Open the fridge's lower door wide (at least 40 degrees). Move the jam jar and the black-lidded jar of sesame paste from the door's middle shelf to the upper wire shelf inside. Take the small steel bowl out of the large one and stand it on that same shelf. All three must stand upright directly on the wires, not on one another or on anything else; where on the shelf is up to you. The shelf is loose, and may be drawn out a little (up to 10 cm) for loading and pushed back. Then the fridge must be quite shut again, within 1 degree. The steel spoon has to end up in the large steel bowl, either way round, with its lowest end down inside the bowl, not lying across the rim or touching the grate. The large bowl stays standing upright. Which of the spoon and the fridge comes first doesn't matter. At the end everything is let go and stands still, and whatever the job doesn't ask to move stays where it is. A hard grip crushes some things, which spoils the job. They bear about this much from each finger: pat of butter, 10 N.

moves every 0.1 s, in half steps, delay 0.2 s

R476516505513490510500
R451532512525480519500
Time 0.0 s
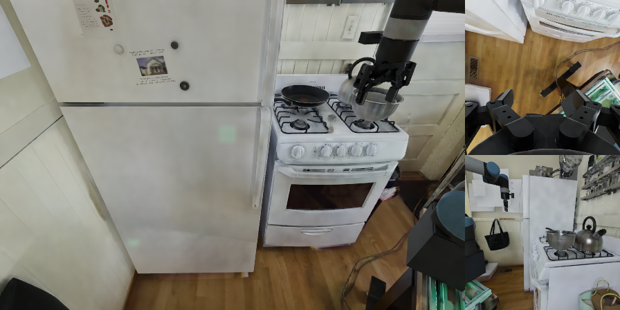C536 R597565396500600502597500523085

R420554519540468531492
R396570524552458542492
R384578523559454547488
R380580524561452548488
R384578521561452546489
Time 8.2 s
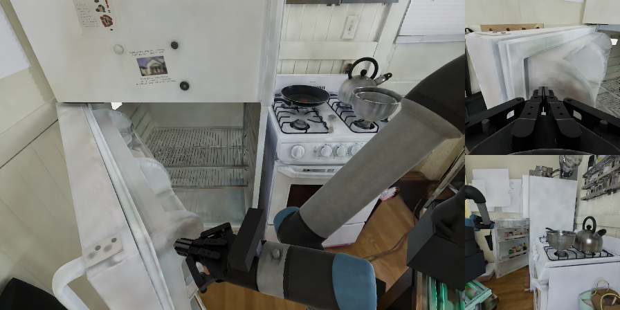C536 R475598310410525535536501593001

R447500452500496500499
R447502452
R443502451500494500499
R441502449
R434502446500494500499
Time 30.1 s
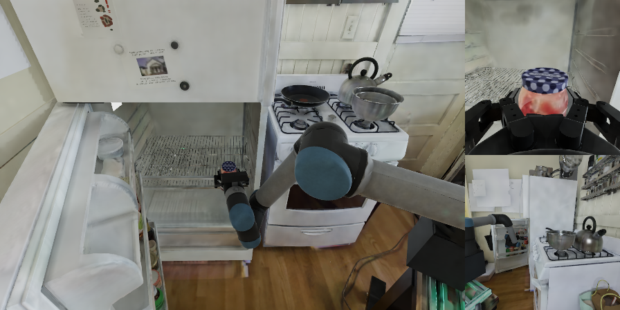C536 R496658439487516598599501513063

R511524678498542500490
R511520672500534500490
R508522638500526502490
R506524608500520502490
R503528570500512502490
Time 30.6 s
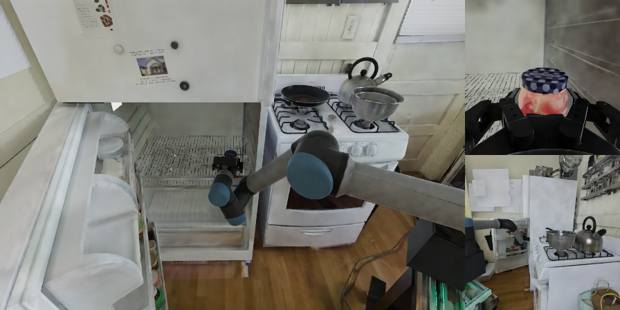C536 R498664466514518597599500485063

R502530542500508502490
R501522522
R499512510
R499504504
hold
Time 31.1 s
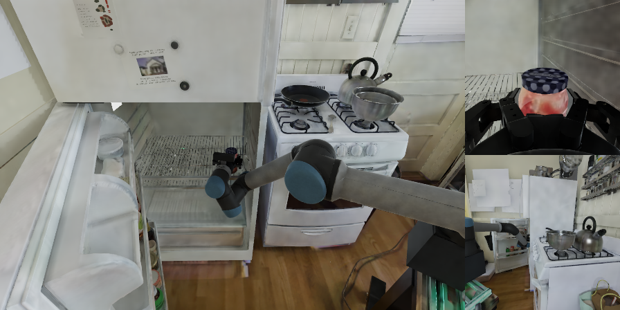C536 R499669477521518596598500479063

hold
hold
hold
R500498500502500500519
R500498500502500500519
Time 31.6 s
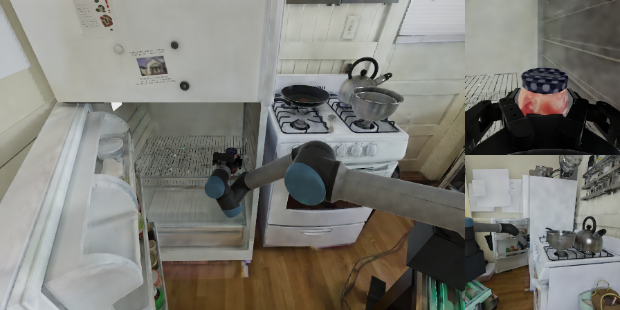C536 R499669478521518596598500478063

R500498500500500500519
R500498498500500500519
R492492471500500500519
R486486441500500500506
R476480408500492500500
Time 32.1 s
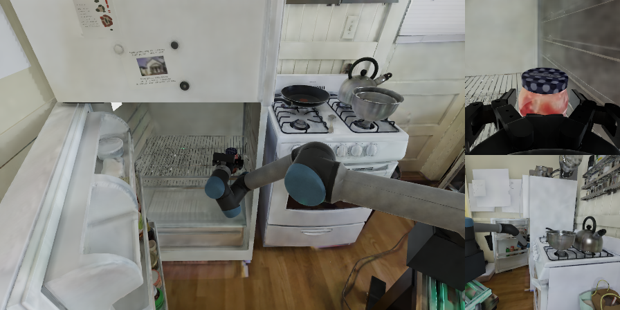C536 R499669478521518596598500478079

R469474385500484500500
R460468362498460500500
R452464347498438500500
R440458322496414501500
R432452303496396501500
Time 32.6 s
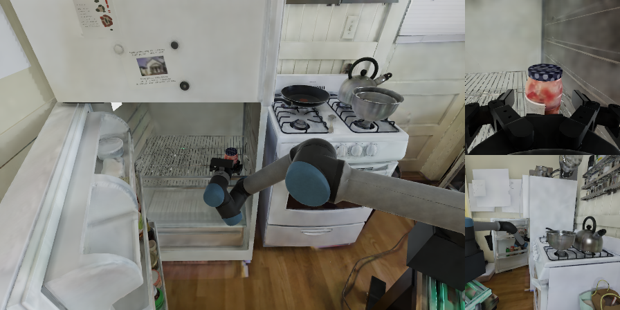C536 R496667465515518597599500485082

R424450290498390500500
R417448283498392500500
R413452286500402500500
R410456290500414500500
R405460297502424500500
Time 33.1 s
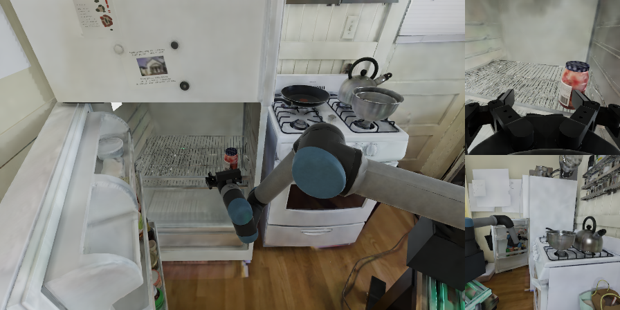C536 R485661437466520592594501534082

R401464303502434502500
R400466307502438502500
R398468310502442502500
R398470310502444502500
R398470310500446502500
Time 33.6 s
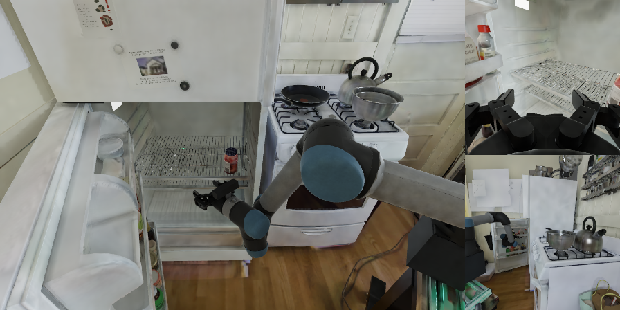C536 R471656407434519572574501568082

R398470310500446502500
R399470312500446502500
R397470312502446502500
R397468312502446502500
R399470312502446502500
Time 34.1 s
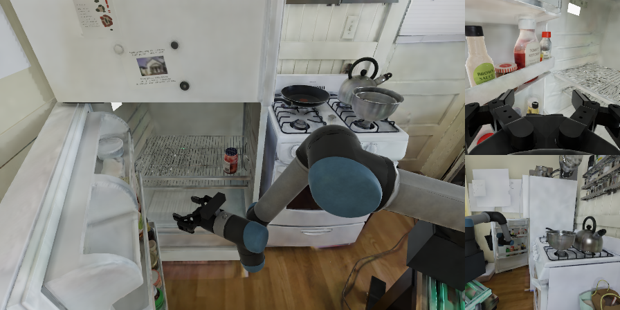C536 R456652379416518551552501585082

R401474313502446502500
R416480336502454500500
R429486360500460500500
R453492401500472500500
R471498435500482500500
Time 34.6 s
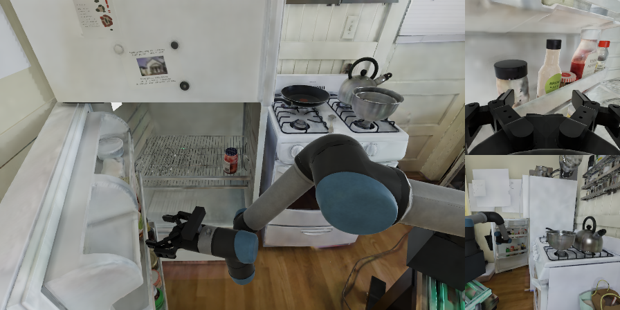C536 R441647353405516527528500596082

R485502464500490498500
R493506479
R498506488
R499508492
R499506494
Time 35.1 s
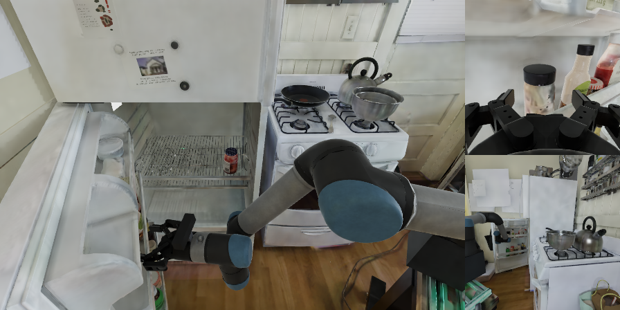C536 R436646343403516518519500598082

R501504496
hold
hold
hold
hold
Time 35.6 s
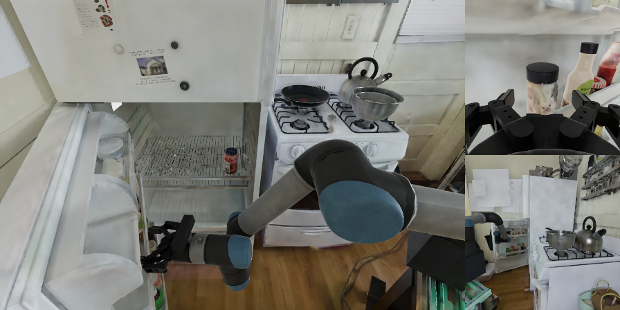C536 R436647342403517517518500598082

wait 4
R478502503500504502500
R456506502500510502500
R438512504500512502500
R424516504500514500500
R422518508500510500500
R423518510500508500500
R429516511
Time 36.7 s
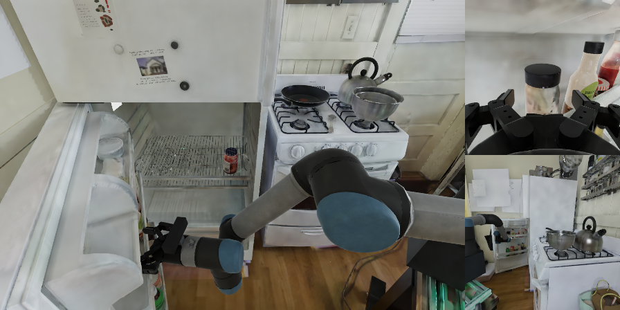C536 R429648343404516522522500598082

R435514513
R455510508500502500460
R471508506500500498460
R484506504500500498460
R492504503
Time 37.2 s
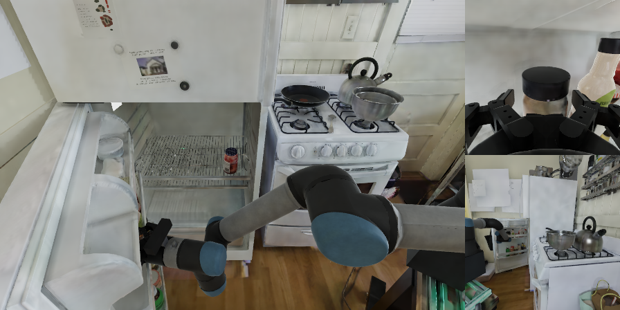C536 R419649344404516524525500597082

R496504503500500500460
R496504503500500500460
R498504502500500500460
R498504502500500500460
R500504502
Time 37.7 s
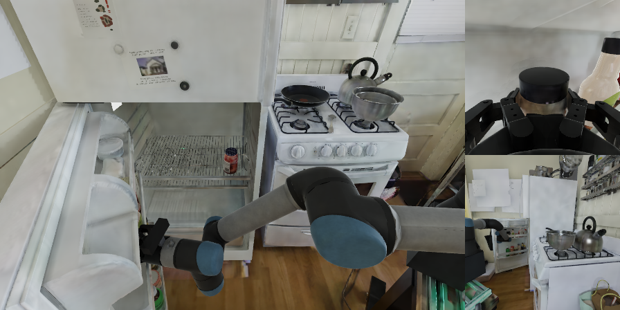C536 R418649344404516524525500597060

R500504502
R502504502
R502504502
R506496501495502507490
R510490501490504515490
R516482498485506522490
R518474498482506529490
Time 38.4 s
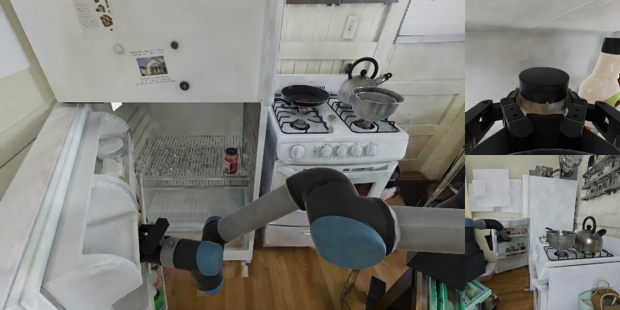C536 R418649345404516524525501597060

R522468495478506533490
R522462495477506537490
R526458495473506542490
R528456496472506546490
R530454500470506548490
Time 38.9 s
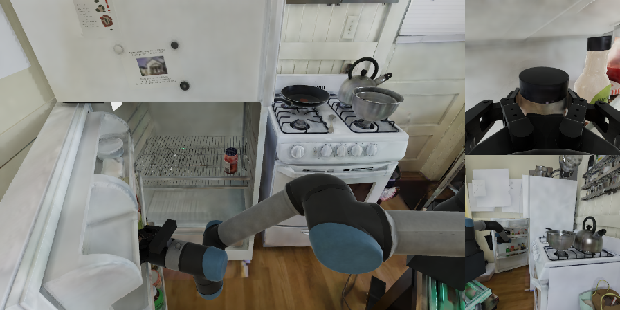C536 R420647345404505526527514595060

R534454502468506551490
R539454507465506553490
R546454510463506555490
R557452517459506560490
R565452522457506560490
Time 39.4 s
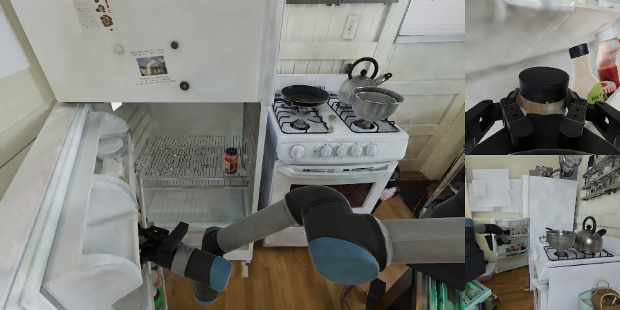C536 R425642346406487531525535591060

R587444533454506561490
R606438542451506559490
R616438553457506544490
R621436563466508531490
R605454575487512506490
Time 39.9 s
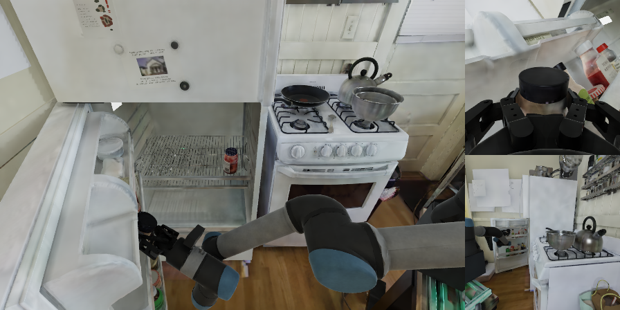C536 R436637351414468539514560579060

R590474587504516483490
R581498610524524454490
R578516631539530432490
R581530653550536417490
R582538667554538406490
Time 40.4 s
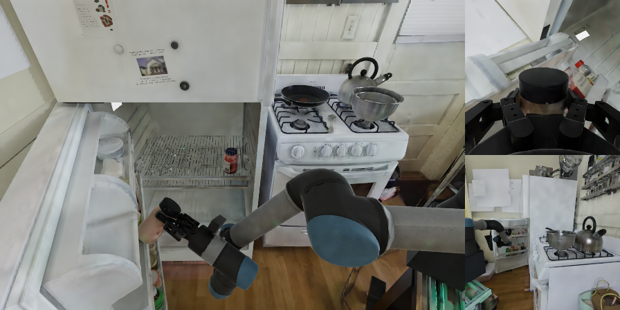C536 R451634363417472547520564574060

R581546689550546405490
R580552705544552407490
R571556719532558421490
R562558726522562435490
R548560728508568453490
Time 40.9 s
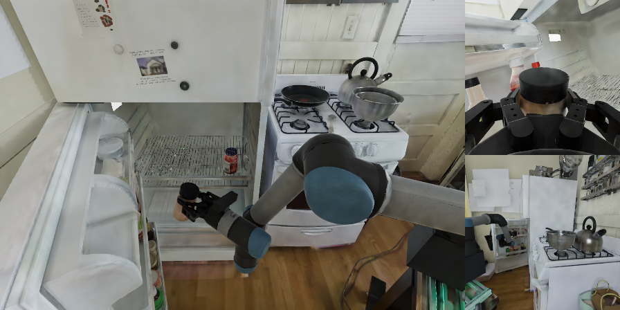C536 R462643389421498561559524577060

R538560729500572466490
R530560730493572479490
R526560729490572485490
R523552717491564491490
R519544705493556495490
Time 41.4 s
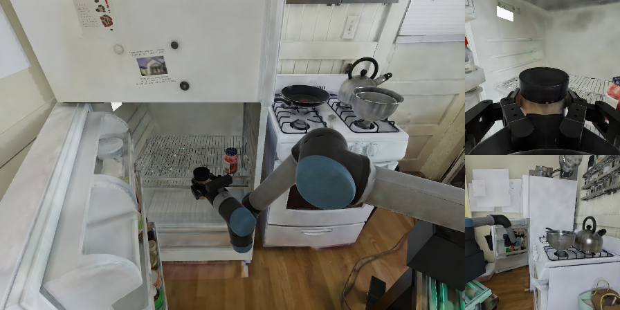C536 R469654423448513585585502552060

R516534696496546499490
R513528690498538500490
R512522680498532500490
R511518674500526502490
R508520640500520502490
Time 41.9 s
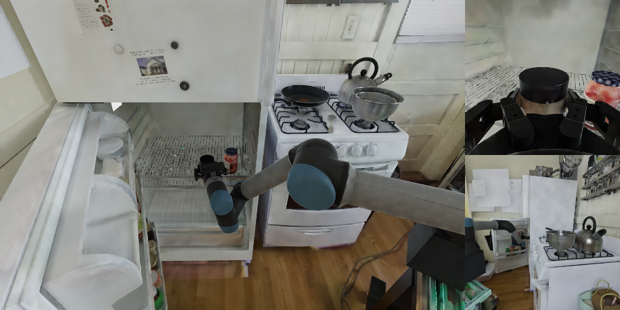C536 R472662454474517595597500526060

R508522608500516502490
R505524570500510502490
R504526542500506502490
R501518524
R500508512
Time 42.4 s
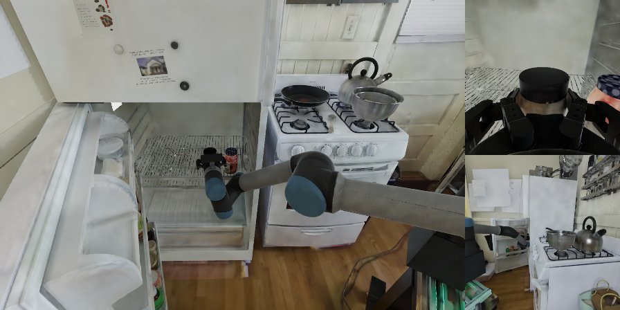C536 R473667474484518597599500516060

R499502506
hold
hold
hold
hold
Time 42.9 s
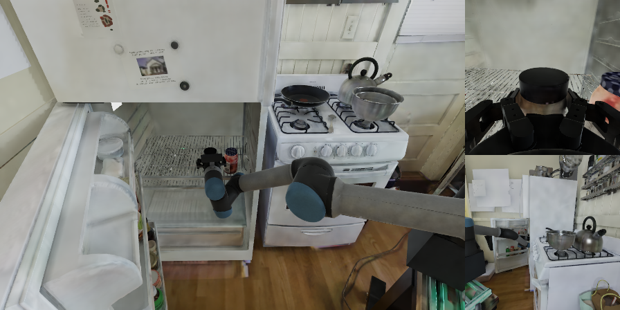C536 R473668476485518597599501515061

hold
R502502500500500500516
R502502498500500500516
R502502498500500500516
R502502498500500500516
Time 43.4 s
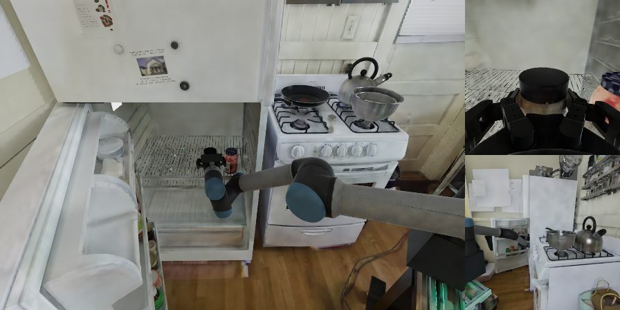C536 R473668476485517597599501515061

R506498469500500500516
R510490440
R519480411
R526468388498500500500
R550456374492498499496
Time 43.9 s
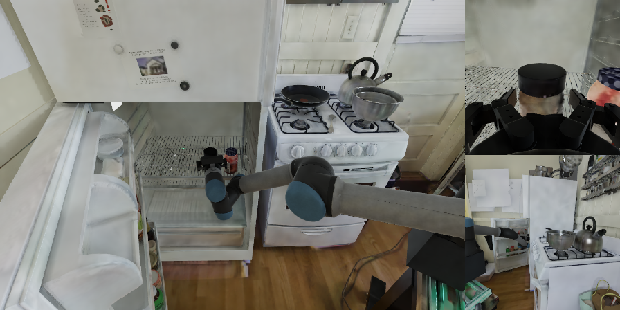C536 R474670474485518597599500515076

R573446367486498498500
R604434355480496499491
R629424344475494497491
R653410343469494496488
R671400344465494497489
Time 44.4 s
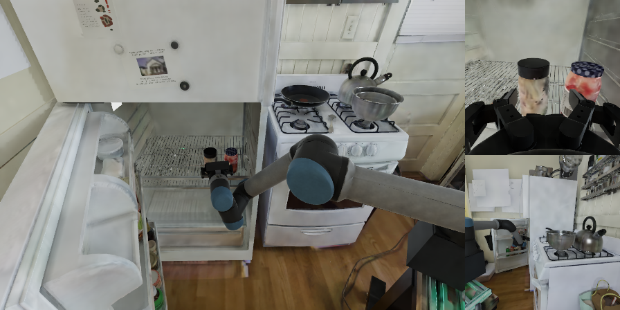C536 R482665456485524596599500516073

R688382366461496495487
R701370387457498496489
R710356422455500496488
R716346453453502494491
R717340479451504494489
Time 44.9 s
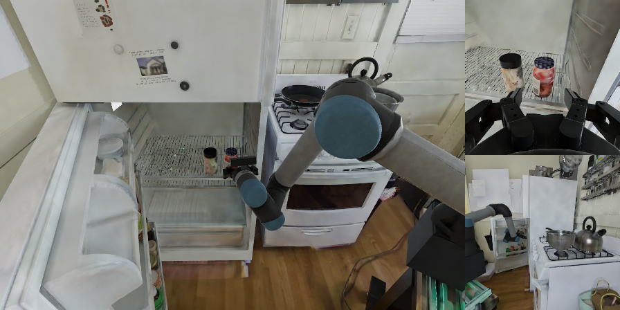C536 R508651435483542589598500518060

R718336498451506494491
R717334508451508494489
R718336514451508494491
R719340522453508496489
R720344530453508496491
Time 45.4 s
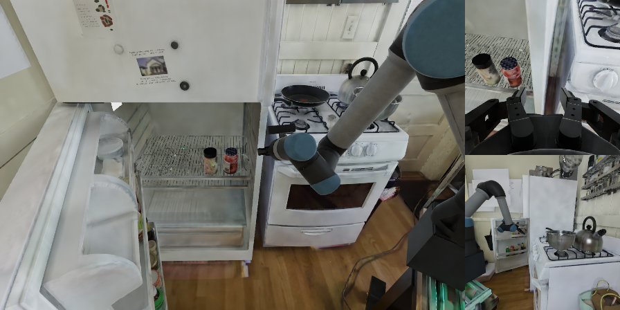C536 R540628433487564576599500516049

R721352541455508496490
R720358550455508496492
R720368564457508496493
R718376574457508498494
R717386588460508499495
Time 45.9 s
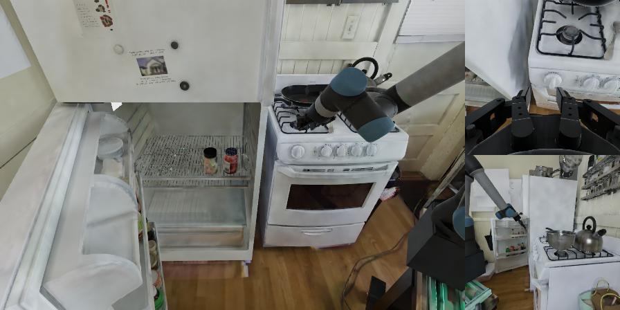C536 R572605439493581558599501512038

R715394599462508499500
R712400611464510499500
R712406621466510500500
R710410628468510500500
R709414632468510500500
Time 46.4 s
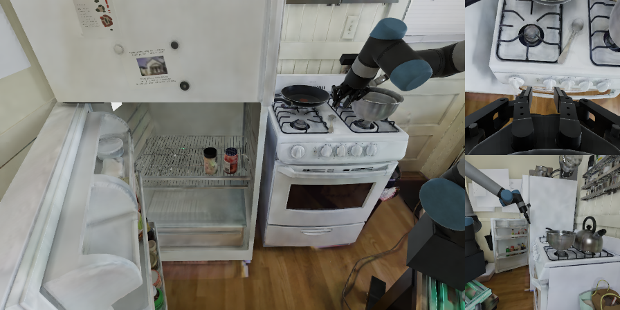C536 R605589454497592539600501507032

R709416632468510500500
R709418634467510498500
R701420629469510498495
R694424624469508498495
R663436604476506499494
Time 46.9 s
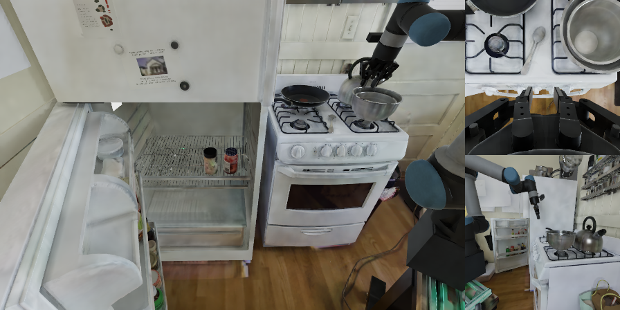C536 R636577474499597522600501501032

R634448585480506499490
R590464557488504500500
R555476535492502499500
R531484518
R515490508
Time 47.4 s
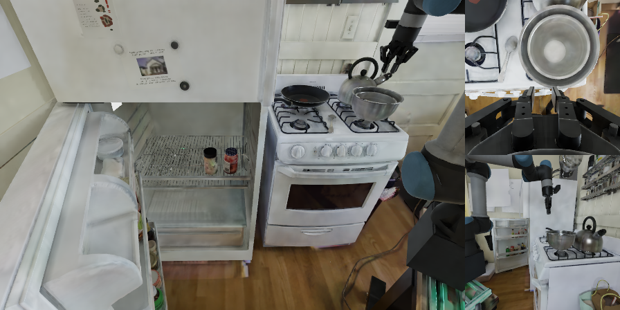C536 R659569488500600510600500498025

R506492503
R504494501
R502496502
hold
hold
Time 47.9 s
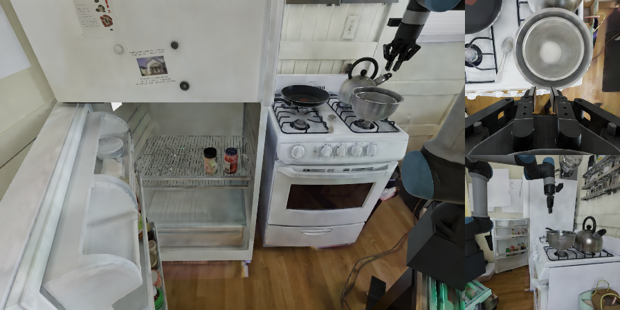C536 R662568490500600508600500497022

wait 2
R496512503495482507500
R495526505490466513500
R493546509481438525500
R491562511474414534500
R492574513469398542500
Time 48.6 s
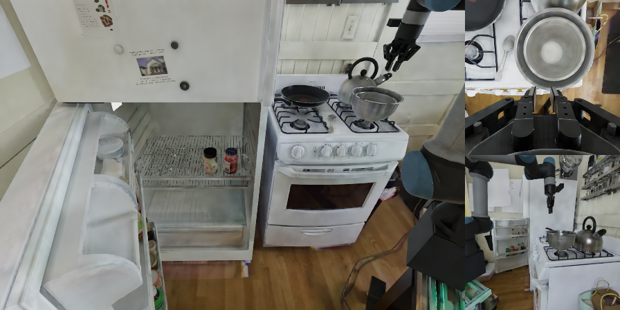C536 R662568490498600506600502504022

R490582513466386547500
R492584513464384549500
R492584513464384549500
R494588513467398543500
R493592511472414536500
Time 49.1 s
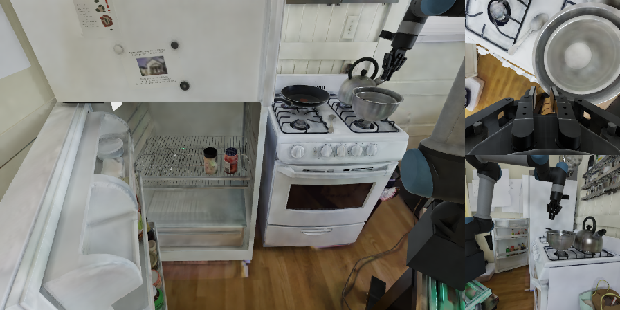C536 R661579492480597484582525551022

R495592507481438527500
R495592505486460518500
R496570501493476511500
R496548501495488505500
R496528499498494502500
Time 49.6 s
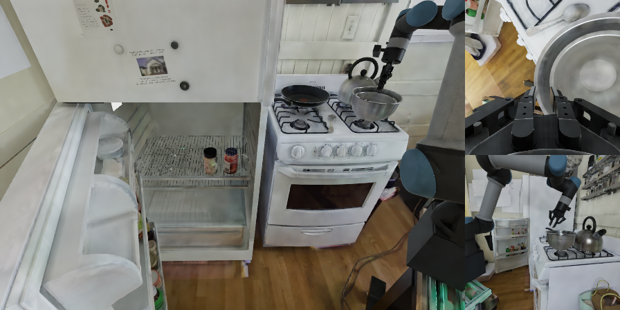C536 R660593494475589462550545574022

R496516499
R496510499
R496506499
R496504499
R498502498
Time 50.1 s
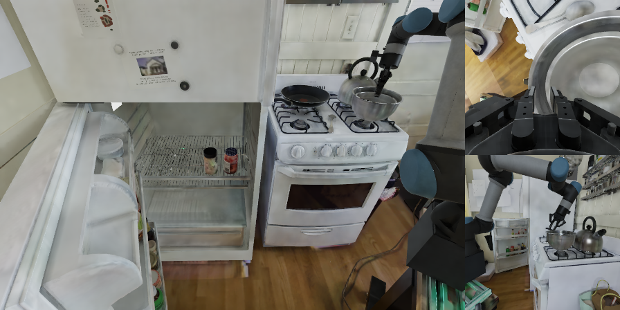C536 R660597494475589461547546575022

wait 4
R498514498
R496530497
R495542495
R493548493
R495548495
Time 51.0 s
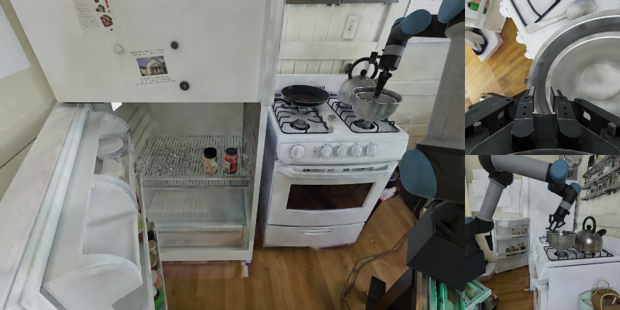C536 R660599494475588460546547575022

R495546495
R496542497
R497538496
R498528498
R498518500
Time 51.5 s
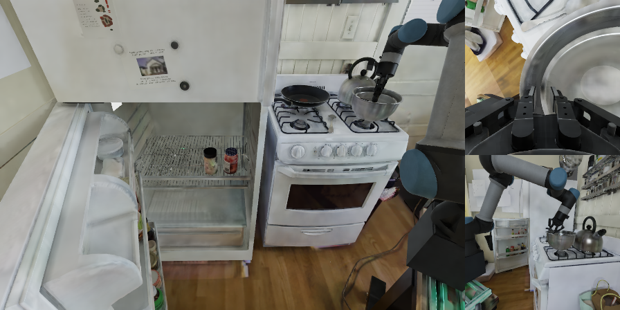C536 R659606493475588460546547575022

R498510500500500500478
R498504500500500500478
R498502498500500500478
hold
R500468500493500505485
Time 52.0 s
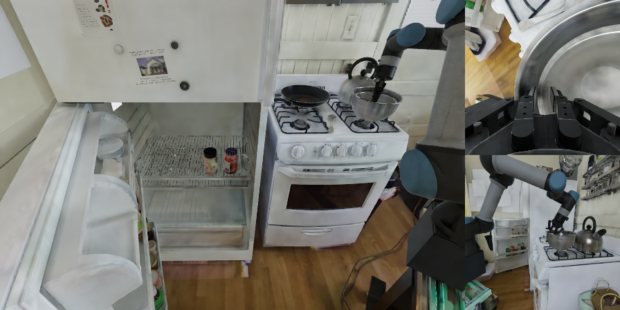C536 R659608493475588460546547575019

R500434502485500508484
R508412511470500518484
R513398521459500526490
R518406526455502528485
R520416530453502528486
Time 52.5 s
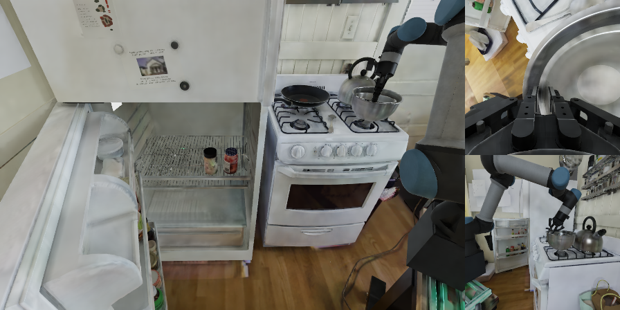C536 R658603493473585455544553572014

R517440524465502523487
R512460517478500515488
R509476509487500508489
R505488505495500505489
R504492503498500502516
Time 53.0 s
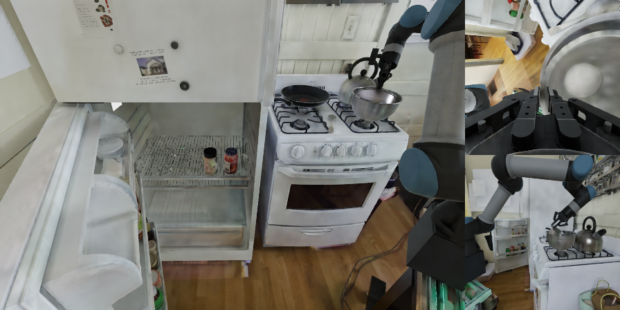C536 R661592496463570439537572559011

R504494503500502500516
R502496502500502500516
R502498502500502500516
R502500500500500500513
R500500500
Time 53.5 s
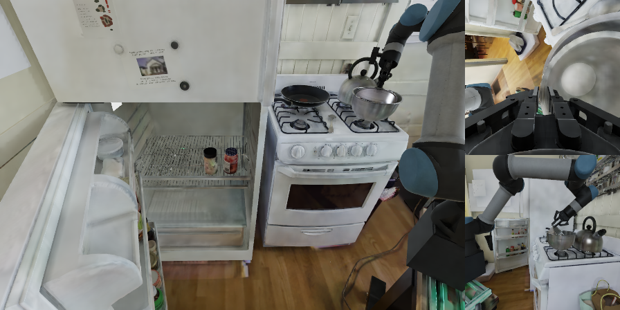C536 R661591497462568438536573558020

hold
hold
R497506496511500492500
R497512494524500485500
R497518490535500477500
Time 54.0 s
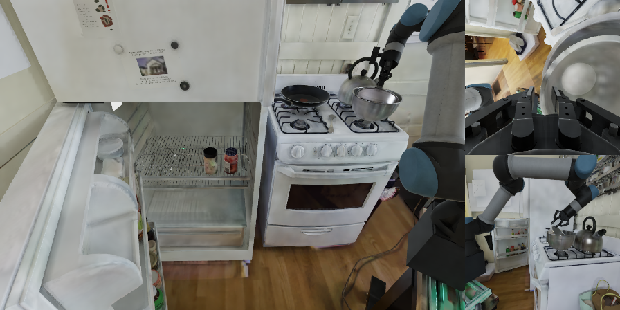C536 R661591497461568438536573558026

R494520489545500472500
R494518487545500472500
R494516487545500474500
R495510491532500480500
R495504493522500487500
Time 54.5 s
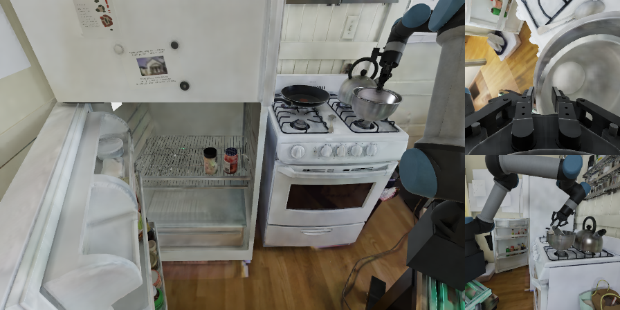C536 R661594496469581451543558569026

R495500495513500492474
R497496496505498495474
R497496496504498497474
R497494496
R493470495511500494483
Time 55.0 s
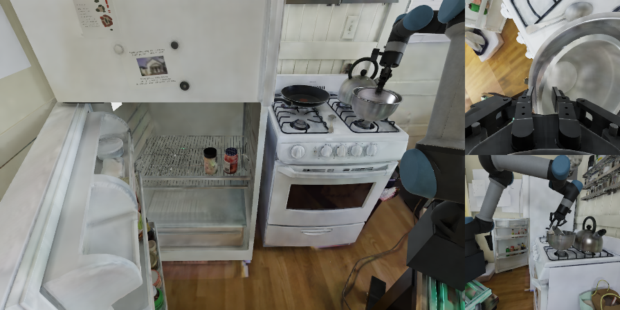C536 R661595495475588460547547575022

R491446495519500489492
R489422489541500474492
R486406486562500462492
R488398483580500451492
R488392485593500443492
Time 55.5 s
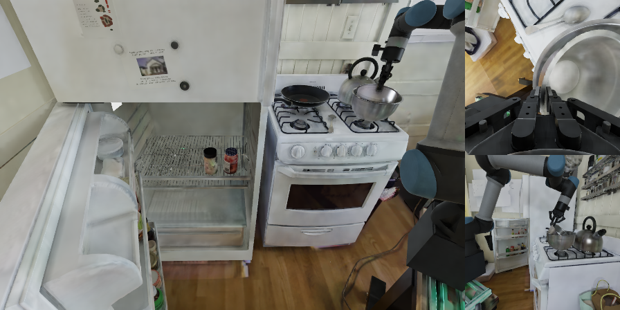C536 R660590494480593468549538579008

R492402489592500446492
R495410491586500448492
R497436494562502464492
R497458496541502476492
R500476498522502487492
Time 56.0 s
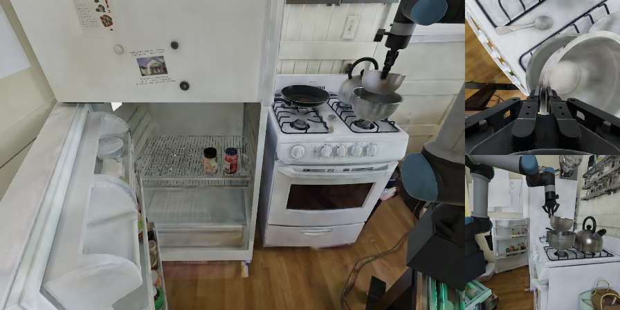C536 R658575492507599511551486585008

R500488500511500494492
R500494500
hold
hold
hold
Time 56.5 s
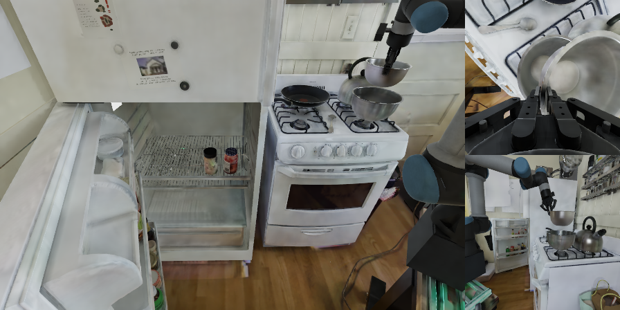C536 R658571492515596525550471581008

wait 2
R478504475500496500492
R459506447500492498492
R423508403502484498492
R394510367502478498492
R374512339504472497492
R361514321504470497492
